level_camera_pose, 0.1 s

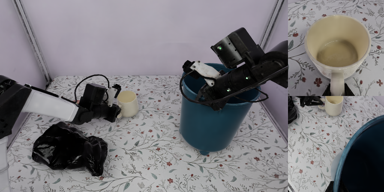R 161 378 434, -40 79 47, 64 -12 76, 10. L -125 588 610, 42 60 68, 85 0 -53, 16. Camera 651, -1 64 77, 100 1 0
R540594359460579547564488576010 L469647403542560568585500447016

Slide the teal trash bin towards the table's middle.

R535594356456575549564488576000 L469647403542560568585500447000
